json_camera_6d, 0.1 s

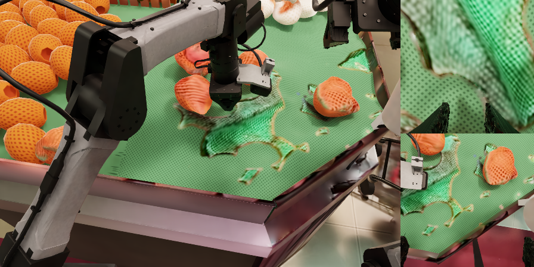R 231 -134 406, 3 15 99, 100 3 -4, 94. L 67 -75 678, 15 56 81, -12 83 -55, 32. Camera 559, -3 -61 -79
{"right": {"position": [0.231, -0.134, 0.406], "rotation": [0.034, -0.989, 0.146, 0.999, 0.029, -0.036], "gripper": 0.094}, "left": {"position": [0.067, -0.075, 0.678], "rotation": [0.983, 0.014, -0.185, -0.115, 0.827, -0.550], "gripper": 0.032}}

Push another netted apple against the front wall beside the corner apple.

{"right": {"position": [0.231, -0.134, 0.406], "rotation": [0.034, -0.989, 0.145, 0.999, 0.029, -0.036], "gripper": 0.094}, "left": {"position": [0.039, -0.082, 0.684], "rotation": [0.983, 0.015, -0.185, -0.114, 0.834, -0.541], "gripper": 0.032}}
